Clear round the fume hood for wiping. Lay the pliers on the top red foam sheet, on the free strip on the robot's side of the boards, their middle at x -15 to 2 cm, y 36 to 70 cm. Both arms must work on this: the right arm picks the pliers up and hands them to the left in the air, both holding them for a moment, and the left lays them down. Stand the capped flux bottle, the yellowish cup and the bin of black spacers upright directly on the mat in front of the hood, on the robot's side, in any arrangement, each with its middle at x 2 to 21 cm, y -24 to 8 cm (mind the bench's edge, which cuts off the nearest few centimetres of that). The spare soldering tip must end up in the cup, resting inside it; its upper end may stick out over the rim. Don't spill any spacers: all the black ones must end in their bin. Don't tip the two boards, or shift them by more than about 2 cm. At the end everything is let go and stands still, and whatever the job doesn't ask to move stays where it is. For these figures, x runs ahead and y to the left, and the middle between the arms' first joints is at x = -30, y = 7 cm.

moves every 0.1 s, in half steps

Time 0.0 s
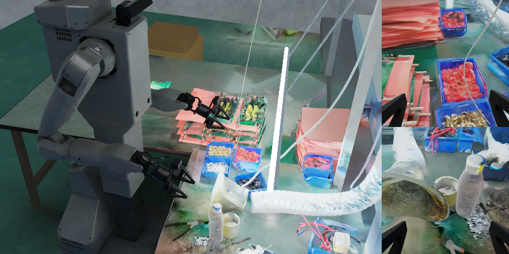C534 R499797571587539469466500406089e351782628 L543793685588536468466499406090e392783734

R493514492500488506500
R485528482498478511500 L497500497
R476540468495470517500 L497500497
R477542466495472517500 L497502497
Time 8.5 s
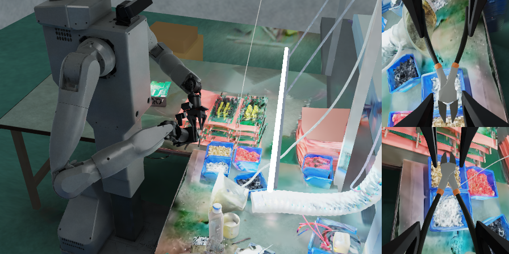C534 R503785641547564560587458476059e383775559 L507785658511564424413543524026e451756796

L499500496500500500471
L499500496500500500480
L501500497498498501480
L499500498498498501480
L497500497
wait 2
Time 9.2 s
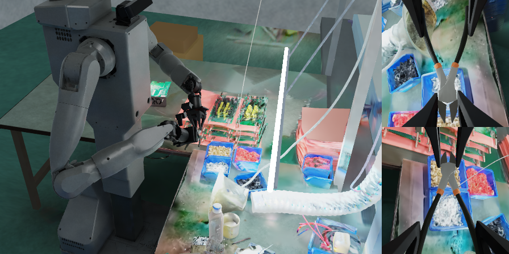C534 R503784641548564560587458476059e383775559 L508785658511565424413543524021e451757795

hold
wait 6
R500500500500500500532
R500498500500500500532
R499500498500500500526
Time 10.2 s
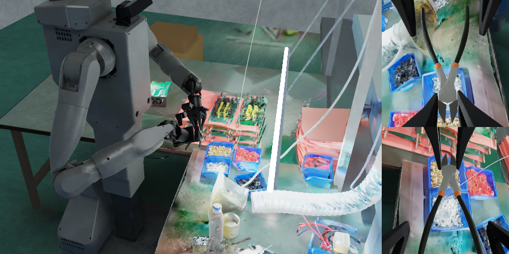C534 R503784641548564560587458476086e383774559 L508785658512565424413543523021e451757795

R501502497498500501507
R490486489
R481470477
R485460469508506493500 L499498526501502504490
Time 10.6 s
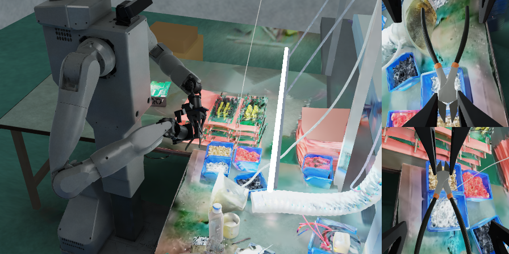C534 R502778639550561561586456474088e382774558 L508785658511565424412542523021e451756796

R493466462515512488500 L501498549502502506490
R498478471526514484496 L500502570505500507490
R497494486522510490500 L494506566505500507490
R508492482527514486500 L491506563505502507490
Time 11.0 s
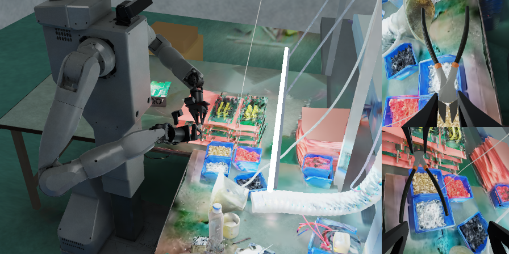C534 R503772633561546564578452460085e371773560 L509784670509566425410538523021e448746804

R508494487520510491500 L489504559503502508490
R524490479533520492486 L492504560503502508490
R512500491525514499486 L491508558505502509490
R507504495511508500493 L490510548505502507490
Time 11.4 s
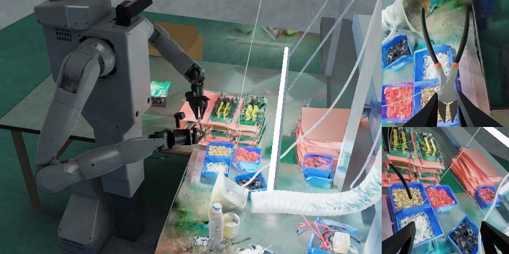C534 R507769629571530564570456443070e366776569 L509784681505567426409534524021e445736811

R511502496525512498500 L492510584504502511490
R536498476543530508490 L493510622504500518490
R547508477553540523490 L493514662506500523490e380470520
R534530507548536540484 L490520695508502527490e351488507
